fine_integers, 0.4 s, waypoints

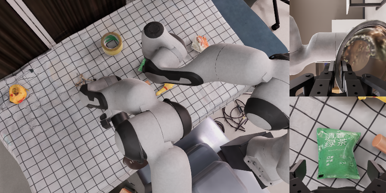R 589 29 76, 0 -1 -100, -59 81 -1, 85. L 269 274 122, -100 1 3, -3 -2 -100, 8. Camera 227 242 1184, 20 -10 -97, -44 -90 0
58931,2896,7593,-9704,29851,-105,8486,26858,27375,12221,-12061,-11688,12309,842

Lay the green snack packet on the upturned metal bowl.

58946,3154,7588,-9725,29907,-64,8453,26865,27338,11327,-11887,-11820,12239,17
